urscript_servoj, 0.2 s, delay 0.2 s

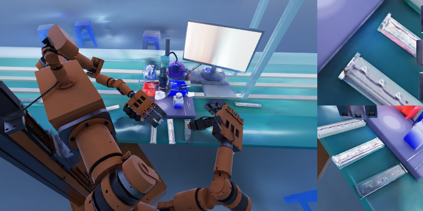R joints 117 -73 -56 -111 71 81 -1, 408 -306 264, -46 54 -70, -78 12 61, 114, tips -129 -32 146, -226 -161 109, -204 -194 106, -176 -220 93. L joints -122 -63 -23 105 -110 -18 -84, 318 0 45, 28 19 -94, 79 -59 12, 65, tips -133 56 132, -158 128 128, -133 156 128, -108 181 116. Camera 9 -557 845, 40 56 -72, 82 -58 0
servoj([2.0349, -1.2674, -0.9728, -1.9439, 1.2474, 1.4107, -0.0198]) # right
rq_move(0) # right
set_thumb([-0.129, -0.032, 0.146]) # right
set_index([-0.226, -0.161, 0.109]) # right
set_middle([-0.204, -0.194, 0.106]) # right
set_ring([-0.176, -0.220, 0.093]) # right
servoj([-2.1333, -1.1003, -0.3983, 1.8310, -1.9207, -0.3054, -1.4641]) # left
rq_move(119) # left
set_thumb([-0.133, 0.056, 0.132]) # left
set_index([-0.158, 0.128, 0.128]) # left
set_middle([-0.133, 0.156, 0.128]) # left
set_ring([-0.108, 0.181, 0.116]) # left

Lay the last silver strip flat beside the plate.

set_index([-0.225, -0.161, 0.109]) # right
set_middle([-0.203, -0.194, 0.106]) # right
servoj([-2.1643, -0.8710, -0.5461, 1.8728, -2.2616, -0.8741, -1.2513]) # left
rq_move(120) # left
set_thumb([-0.133, 0.057, 0.131]) # left
set_index([-0.157, 0.128, 0.128]) # left
set_ring([-0.107, 0.181, 0.116]) # left
